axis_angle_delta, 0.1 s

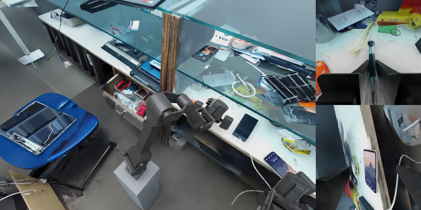R 304 -269 447, 76 -32 -56, -52 21 -83, 86. L 454 110 428, 84 8 -53, 8 -100 -2, 11. Camera -118 4 1126, 47 39 -79, 64 -77 0

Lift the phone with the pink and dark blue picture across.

right position: 0.8 -0.2 -0.6; rotation: -0.52 -0.85 0.13 2.1; gripper: 7.0
left position: -0.9 0.0 0.6; rotation: -0.94 -0.05 0.33 0.3; gripper: 0.0
